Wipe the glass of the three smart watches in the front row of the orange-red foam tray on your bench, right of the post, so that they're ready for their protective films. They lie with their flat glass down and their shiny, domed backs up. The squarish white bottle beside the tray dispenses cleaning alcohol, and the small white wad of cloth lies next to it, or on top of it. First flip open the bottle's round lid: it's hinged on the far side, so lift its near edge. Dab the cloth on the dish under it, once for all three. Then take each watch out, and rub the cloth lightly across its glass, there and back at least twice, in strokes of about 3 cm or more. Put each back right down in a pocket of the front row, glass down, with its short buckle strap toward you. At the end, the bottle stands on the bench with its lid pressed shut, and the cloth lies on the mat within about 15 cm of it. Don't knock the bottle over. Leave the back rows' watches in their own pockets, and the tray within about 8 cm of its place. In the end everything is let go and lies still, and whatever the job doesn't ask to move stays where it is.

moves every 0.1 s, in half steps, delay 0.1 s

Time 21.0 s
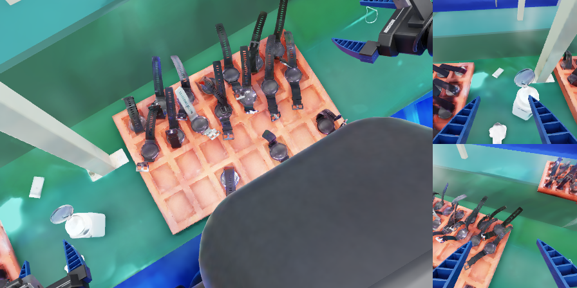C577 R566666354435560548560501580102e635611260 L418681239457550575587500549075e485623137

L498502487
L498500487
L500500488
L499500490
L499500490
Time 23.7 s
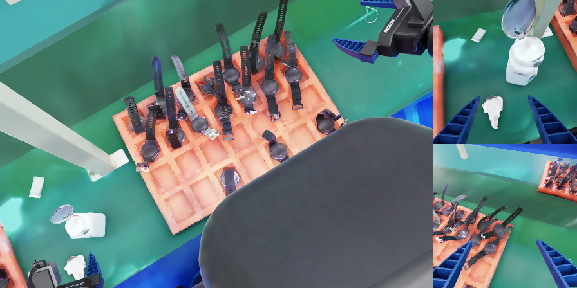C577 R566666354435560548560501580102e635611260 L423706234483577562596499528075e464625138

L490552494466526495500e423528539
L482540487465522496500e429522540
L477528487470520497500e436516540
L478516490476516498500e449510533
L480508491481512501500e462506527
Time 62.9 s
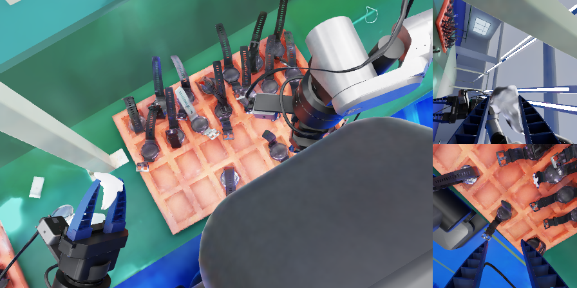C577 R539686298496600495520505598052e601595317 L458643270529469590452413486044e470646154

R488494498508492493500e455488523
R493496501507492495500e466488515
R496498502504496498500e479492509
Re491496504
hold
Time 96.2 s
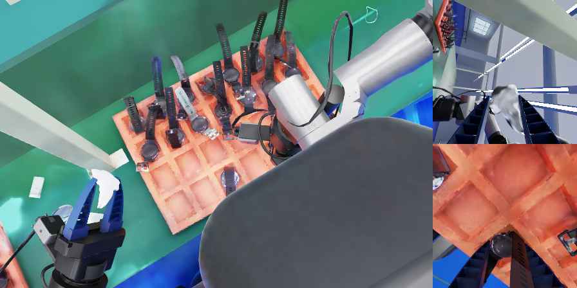C577 R538720298499600500517500599046e586612320 L457642270529469590452413486044e468645153

hold
hold
hold
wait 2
R501484498
R501470498
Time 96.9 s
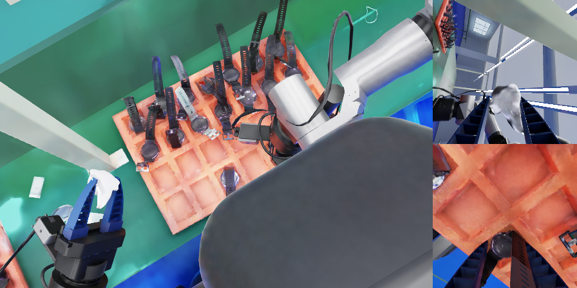C577 R538720298500600500517500599052e586611321 L457642270529469590452413486043e468645153

R497436501
R494408503
R490396506
R490396506
R490396506
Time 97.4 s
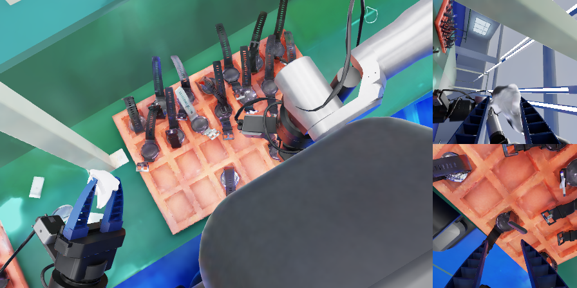C577 R539701297501600498517501599051e589600322 L457642270529469590452413486043e468645153

R490398506
R492438507
R491480508e497478501
R497498501e495490502
hold
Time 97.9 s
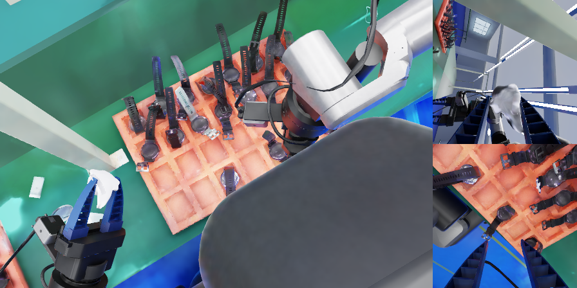C577 R538686298500600499516500599051e591589322 L457642270529469590452413486043e468645153

hold
hold
R494498499502496501500e495500502
R482498495501486503500e483502506
R467500489499470502500e466504511
R456500484498456503500e451506514
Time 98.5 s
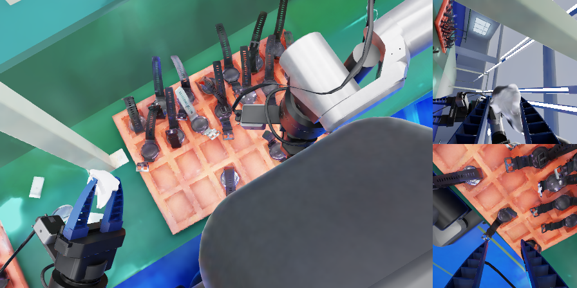C577 R535685297499600499505501600051e587589323 L457642270529469590452413486043e468645153

R446500481498446503500e439506514
R442500476499440502500e429504513
R438500472499434502500e419502509
R439500470501428503500e416498506
R442498469503428502500e415494500
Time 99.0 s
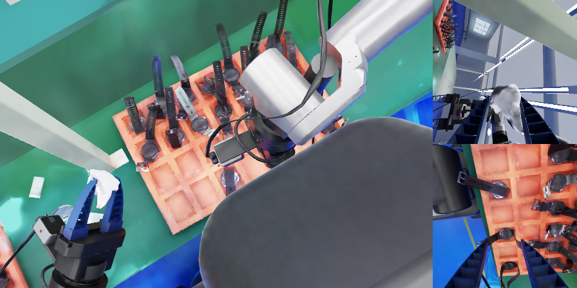C577 R522685291498600497455501589051e572590326 L457642270529469590452413486043e468645153

R447498468503432499500e413492495
R453500469503436499500e421492490
R460500473505442498500e429492487
R470500476504452498500e441492487
R479500484504464498500e456492489
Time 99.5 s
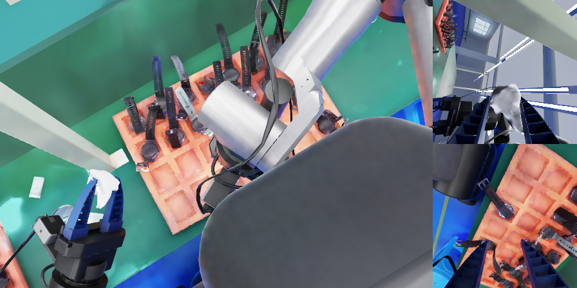C577 R510685283499600499413500548051e553588324 L457642270529469590452413486043e468645153

R488502493503480499500e474494492
R495502497500492500500e490496497
hold
hold
hold
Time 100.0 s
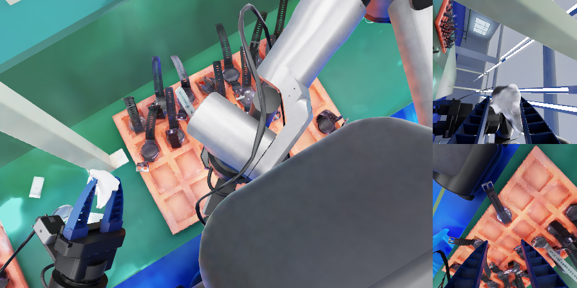C577 R507685281500600500407500537051e548590322 L457642270529469590452413486043e468645153

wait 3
R496516502500502500500e494512499
R491558504500506500500e488544498
R494608503498508499500e485580494
R506634497499508497500e486598488
R518628492500506496500e491592483
R519588488e496564486
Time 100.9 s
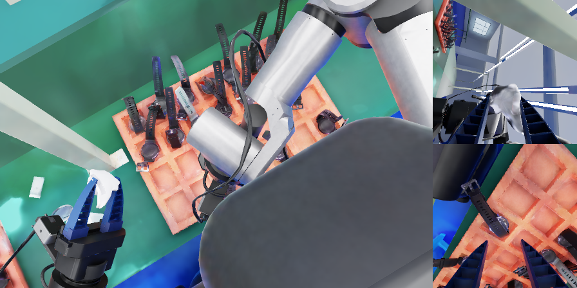C577 R505706283499600501409499541051e545601321 L457642270529469590452413486043e468645153

R511538493e501528494
R502508497
hold
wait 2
R500504500
R500508500
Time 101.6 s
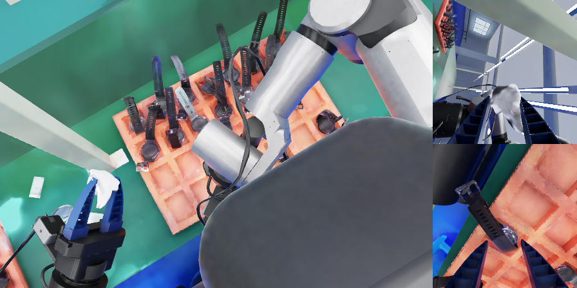C577 R507714281500600500409500541051e545609319 L457642270529469590452413486043e468645153

R500510500
R502508501e517524498
R502508501e520528497
R499508497
R499508502
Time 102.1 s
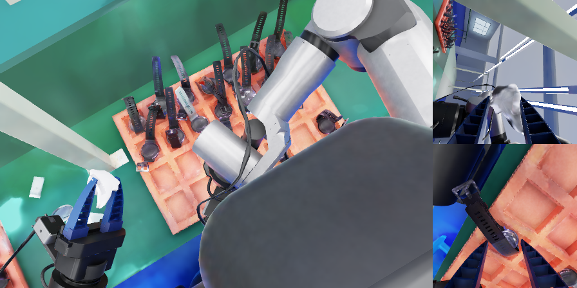C577 R508717281500600500409500541051e547612319 L457642270529469590452413486043e468645153

R499506502
R498506499
R499510497
R501510498e511518497
R503510499e513520498
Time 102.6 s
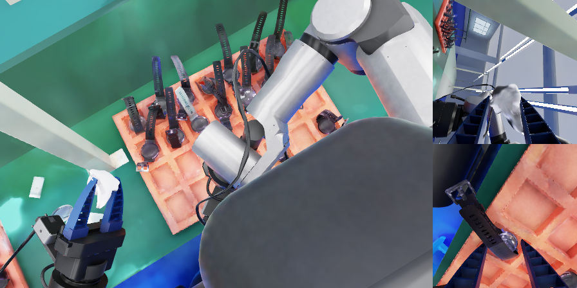C577 R507719282500600500409500541051e547614318 L457642270529469590452413486043e468645153

R501508498
R499506502
hold
hold
hold
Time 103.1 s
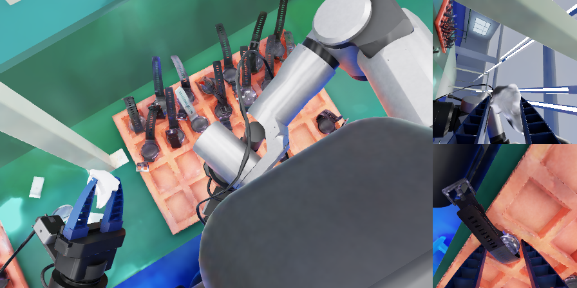C577 R507720282500600500409500542051e549617318 L457642270529469590452413486043e468645153

hold
R500500500500500500460
R500500500500500500460
R500500500500500500460
R500500500500500500460
R500500500500500500460
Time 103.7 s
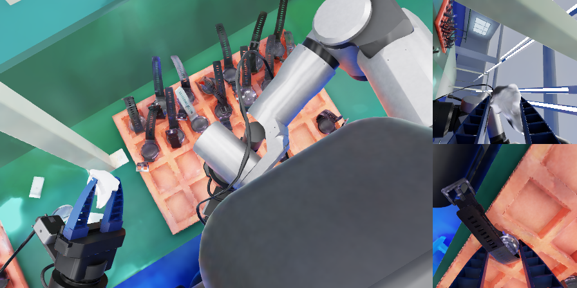C577 R507720282500600500409500542043e549616318 L457642270529469590452413486043e468645153

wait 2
R500484500
R500470500
R497436501
R499408502
R494396503
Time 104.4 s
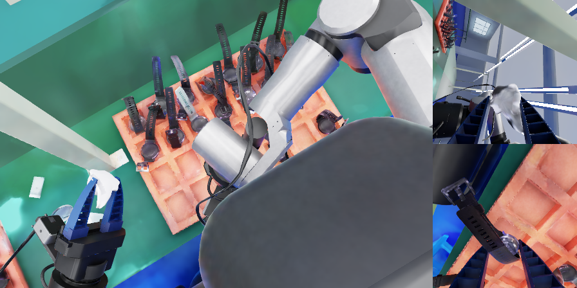C577 R508709281501600500409501542043e549609320 L457642270529469590452413486043e468645153

R494398503e493410517
R494398503e493402512
R495398509
R496440507
R494480506e500476500
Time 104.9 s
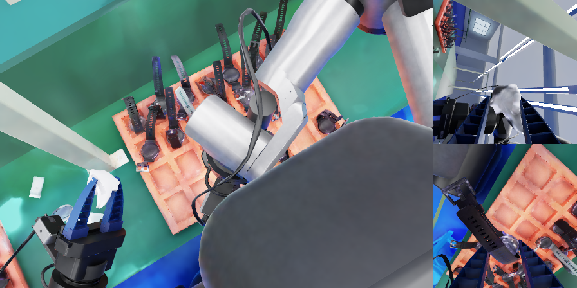C577 R508687281501600500409501542043e549593323 L457642270529469590452413486043e468645153

Re498488499
hold
hold
hold
R490498490496500507490e508504502
R454490467486500524490e528520507
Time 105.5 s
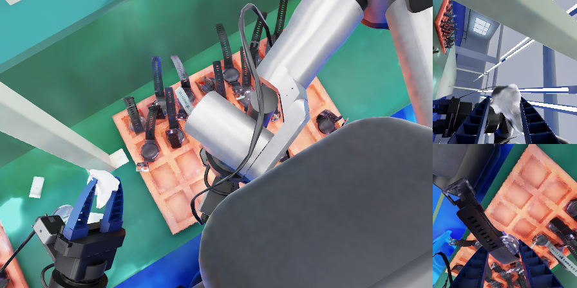C577 R506685281498600499409499541043e552592323 L457642270529469590452413486043e468645153

R411470445473502547490e555538513
R385440440465504565490e580550513
R377404453467506575490e596554506
R388374476474506579490e602552498
R411360495483506575490e600544490
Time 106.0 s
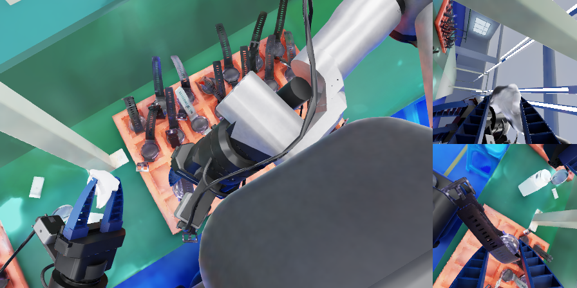C577 R480670270448583478420463547043e566600325 L457642270529469590452413486043e468645153

R444366510490506566490e589534484
R470390513495504550490e573522484
R490434510498502529490e545512489
R496474507500502512490e516504495
R499494502
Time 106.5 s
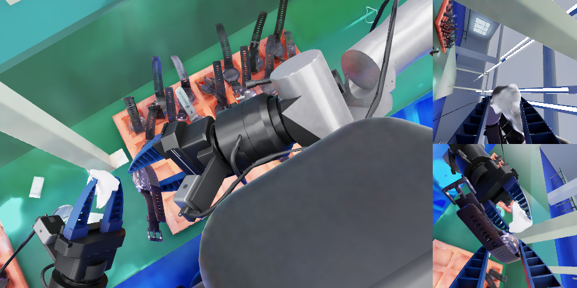C577 R469643272417550476446435553043e584607322 L457642270529469590452413486043e468645153

hold
hold
hold
R497502498
R492504498
R492506498
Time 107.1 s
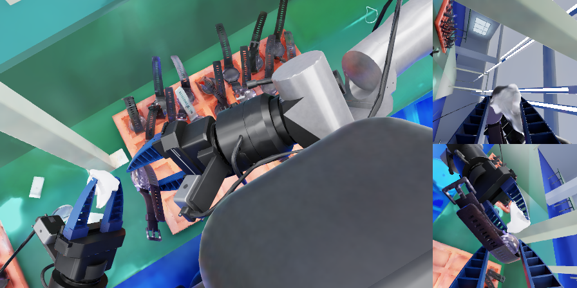C577 R468643271417550476446434552043e584607322 L457642270529469590452413486043e468645153

R491506500
R492506498
R492506498
R491506500
R489508499
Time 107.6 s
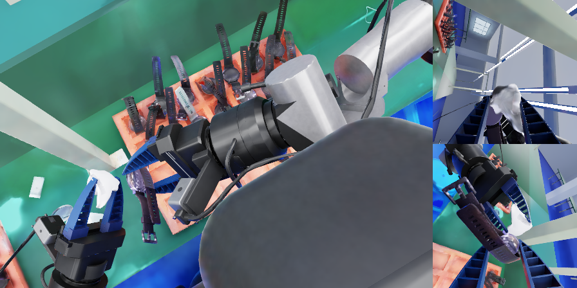C577 R466644271417550476446434552043e582609322 L457642270529469590452413486043e468645153

R489506499
R492506498
R491506500
R489508499
R491506500
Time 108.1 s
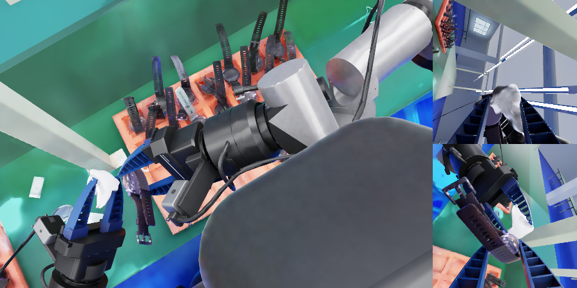C577 R464646270417550476446434552043e579611322 L457642270529469590452413486043e468645153

R494504499
R496504500
R494504499
R494504499
R494504499
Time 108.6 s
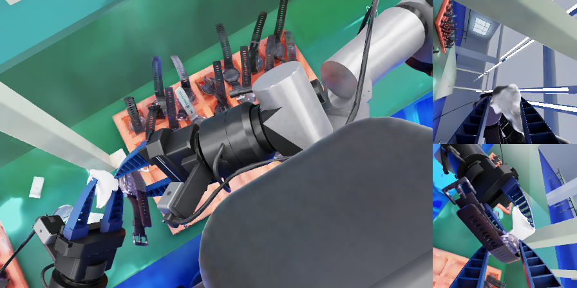C577 R463646270417550476446434553043e577612322 L457642270529469590452413486043e468645153

R495504502
R493504501
R494504499
R500500500
R500500500 L504496500
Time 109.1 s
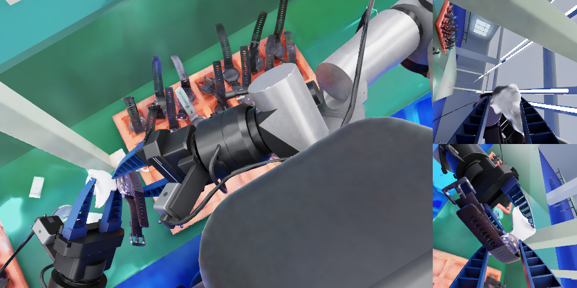C577 R462647270417550476446434553043e576613322 L456642270529469591452413486043e468645153

L504496500
R502500501 L503498499
R502498501 L503498499
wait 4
L506506501
L510514503
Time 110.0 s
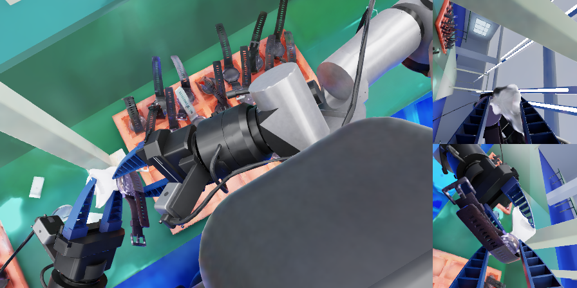C577 R462647270417550476446435553043e577613322 L457642270529469591452413486043e468646153

L514522503
L517528503
L516528504
L516526504
L518528505
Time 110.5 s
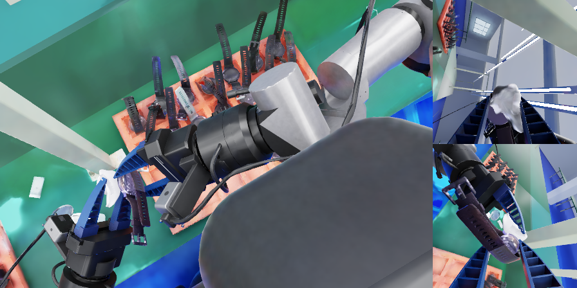C577 R462647270417550476445435553043e577613322 L460647271529469590452414485043e470647155

L516528504
L513524505
L511522504
L501506503
R498496499 L494494499
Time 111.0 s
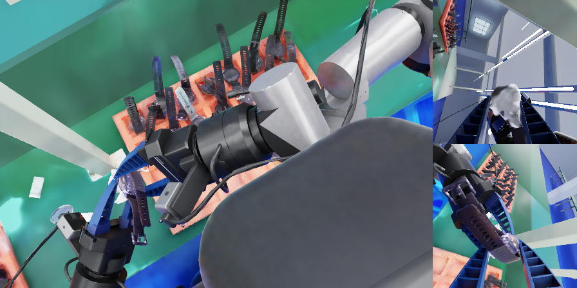C577 R462648270417551476445435553043e577613322 L462651272529468590452414485043e472649156

R498496499 L484478496
L478466494
L473458494
R502506501 L474456492
R502508501 L481462494
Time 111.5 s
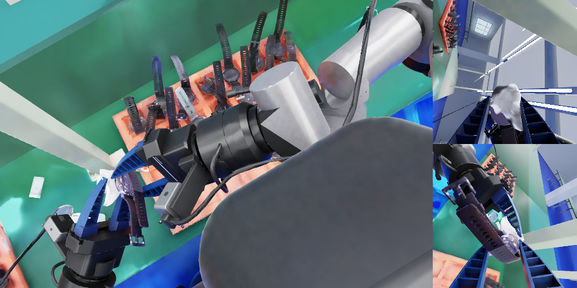C577 R462646270416549476446434552043e577613322 L459645271529470591452413487043e469646154

R503508502 L484472496
R503508502 L494492499
R502508501 L503508502
R502506501 L510520503
L513526505
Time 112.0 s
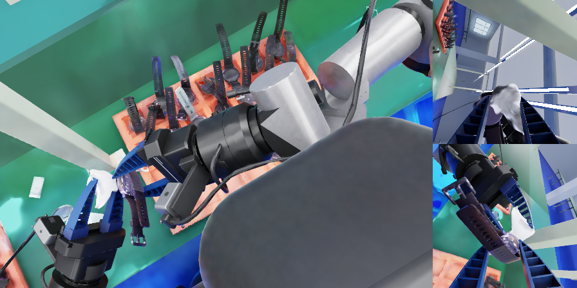C577 R462647270417550476445435553043e577613322 L457643270529469591452413486043e468646153

L515528506
R497496501 L511520504
R497496501 L511520504
R498496499 L516526504
R498494499 L518530505
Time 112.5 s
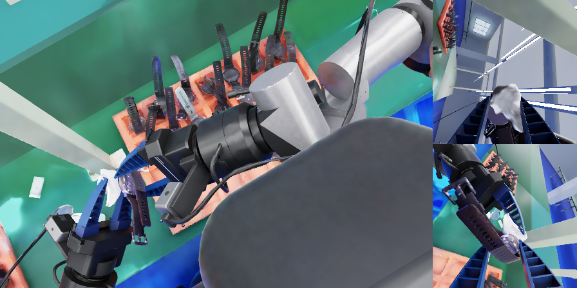C577 R463648270417551476445435553043e577613322 L460648271529469591452413485043e470647155

R497494498 L511520504
R497494498 L510516503
R497494498 L510520503
R497494498 L503508502
R498494499 L493494501
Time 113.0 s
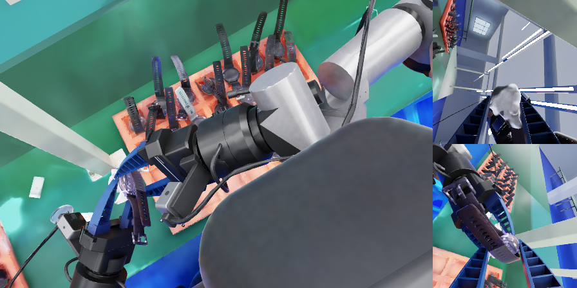C577 R462648270417551476445435553043e577613322 L463651272529468590452414485043e471648156

R497494498 L486478497
L478466494
R503504499 L474460492
R504508500 L474456492
R503510502 L478462494
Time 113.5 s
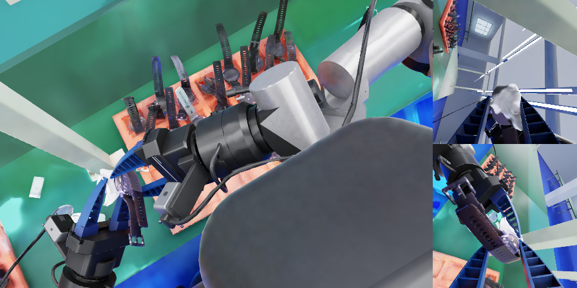C577 R461645270416549476447434552043e577613322 L459645271529470591452413487043e469647154

R503510502 L484472496
R503510502 L494492499
R503510502 L503508502
R503510502 L510520503
R502504501 L513524505
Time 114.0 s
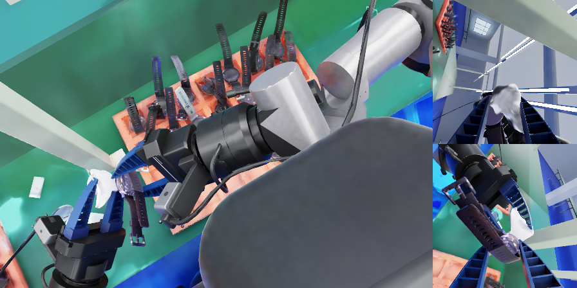C577 R462647270417550476446434553043e577613322 L457642270529469591452413486043e468646153

L515528506
R498494499 L512520502
R498494499 L512520502
R498494499 L514526503
R497492498 L518530505
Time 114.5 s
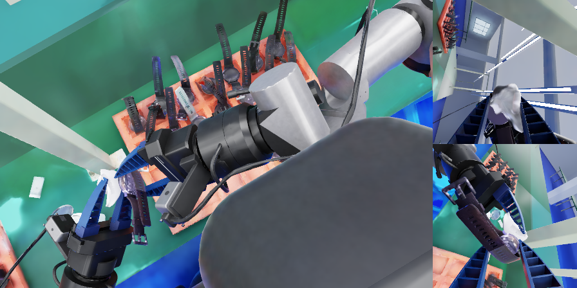C577 R463648270417551476445435553043e577613322 L460647271529469590452413485043e470647155

R497492498 L511520504
R497492498 L509516505
R497494498 L509520505
R498494499 L503508502
R498494499 L494494499
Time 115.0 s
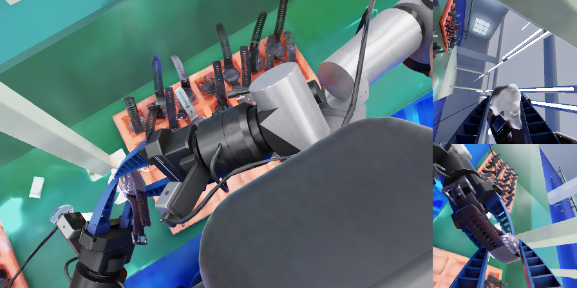C577 R462648270417551476445435553043e577613322 L462651272529468590452414485043e471648156

R498496499 L486478497
L478466494
L474458492
R503506499 L474456492
R503506499 L481462494
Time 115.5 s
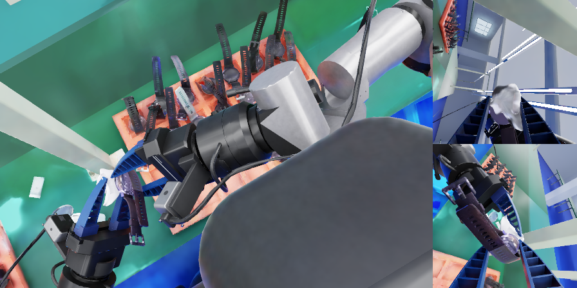C577 R462646270416549476446434553043e577613322 L459645271529470591452413487043e469646154

R504506500 L484472496
R504506500 L489484499
R503508502 L494492499
R503508502 L496496500
R503508502 L496496500
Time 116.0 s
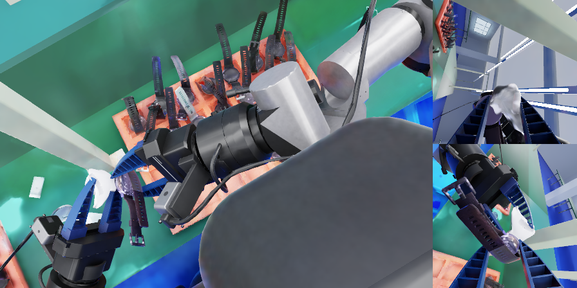C577 R462646270416549476446434552043e577613322 L457641270530469591452413486043e467645153

R503506502 L500500500
R503506502
R502506501
R502504501
hold
hold
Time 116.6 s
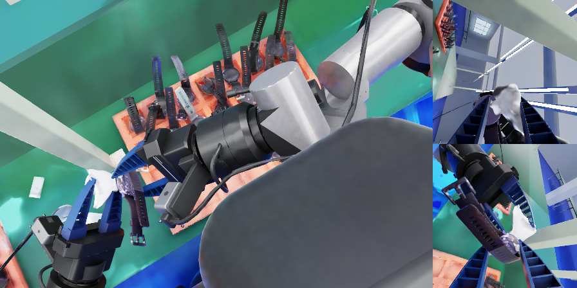C577 R462646270416549476446434553043e577612322 L457641270529469591452413486043e467645153

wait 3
R526488508
R551472515
R535478511 L495502502
R505484503 L495504502
R499492497 L497502501
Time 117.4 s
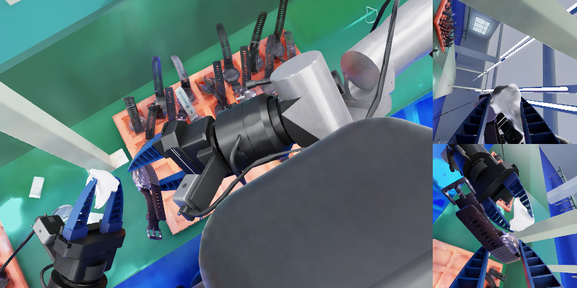C577 R469644272417551476445435553043e584607322 L457640270530468590452414486043e468645153

R499492497
R497492498
R497490498
R498492499
R499496497
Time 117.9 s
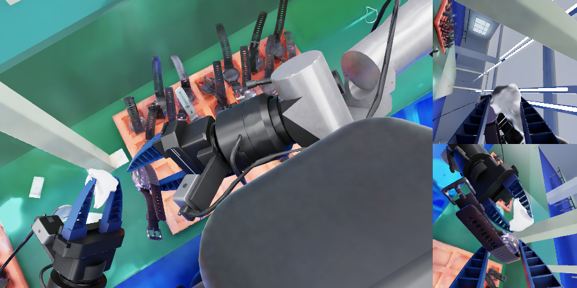C577 R468644272417550476446435553043e584607322 L457641270529469590452414486043e468645153

hold
R501512498500500496490e492500502
R509550496501500478490e471496507
R527598492501500454490e445488512
R550626494507498439490e423478514
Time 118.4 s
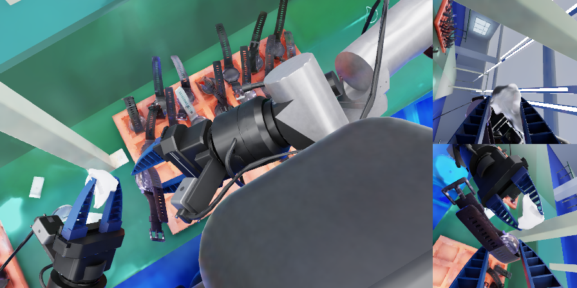C577 R470651271423560476438442553043e579606323 L457641270529469590452414486043e468645153

R579638503515496428490e409468511
R608630517524494421490e402458507
R623604538530492423490e404452499
R619570553530494430490e417452492
R599538556529496445490e434460490
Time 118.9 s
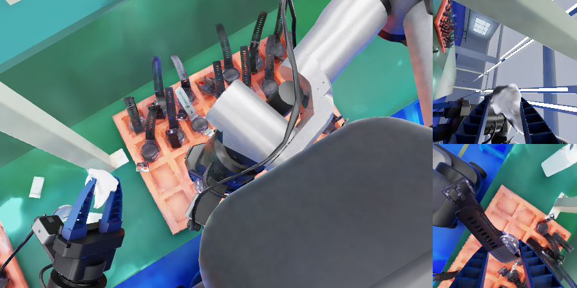C577 R497682275479597489411486544043e558598325 L457641270529469590452413486043e468645153

R560516541520496468490e459474491
R522506517510498487490e481490496
R504502505
hold
hold
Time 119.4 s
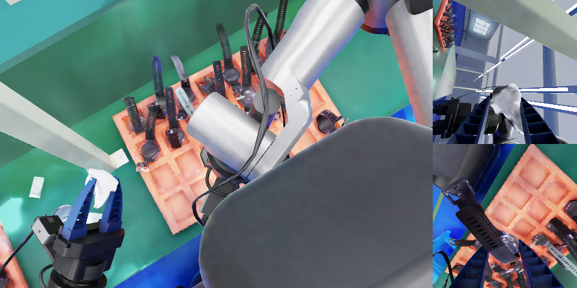C577 R507685281499600500409499541043e550594323 L457641270529469590452413486043e468645153

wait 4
R497518501498502499490e500512500
R491564504e496542495
R492614502497502501490e494576490
R507642495e496594482
R521634491500500496490e498588478
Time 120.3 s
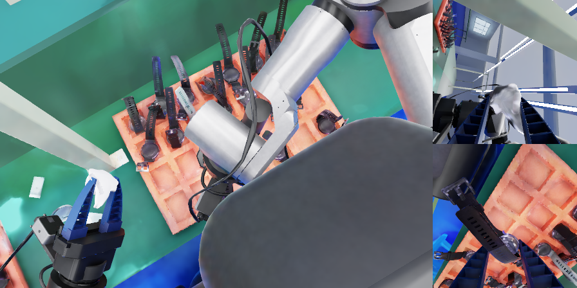C577 R505704283498600500410498543043e549603322 L457641270529469590452413486043e468645153

R522592489e499560481
R512540491e502526492
R504508498
R498500499
hold
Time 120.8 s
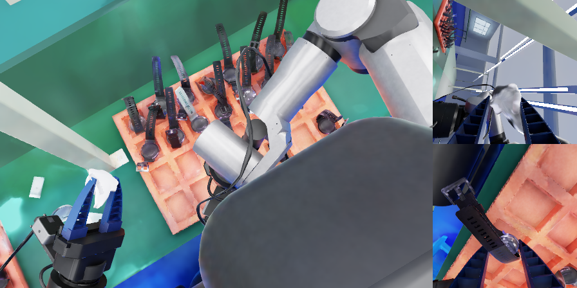C577 R508716282500600500409500542043e548614319 L457641270529469590452413486043e468645153

hold
R498504499
R498508499
R500510500
R502510501
R501510498
R501510498
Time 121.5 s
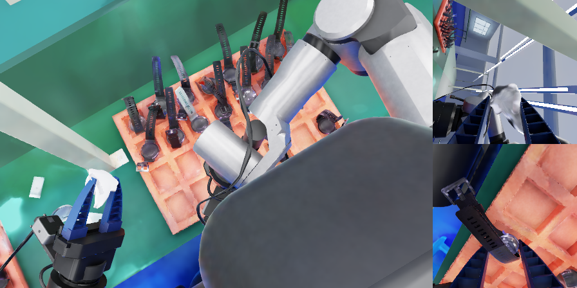C577 R507718282500600500409500542043e548614319 L457641270529469590452413486043e468645153

R501510498
R500508500
R500508500
R500506500e510514499
R503506499e511514497
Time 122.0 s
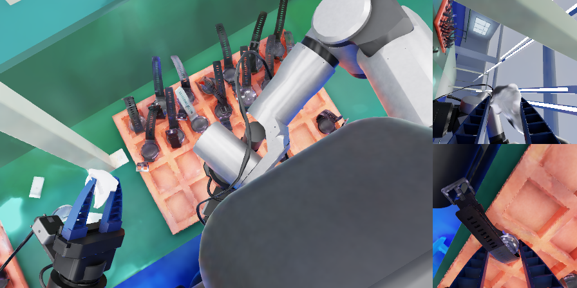C577 R508720282500600500409500542043e548616318 L457641270529469590452413486043e468645153

hold
hold
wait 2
R500502500500498500514 L498500499498498499490
R500502500500498500508 L498500499496494500490
R499488502500500500506 L500502500496494500490
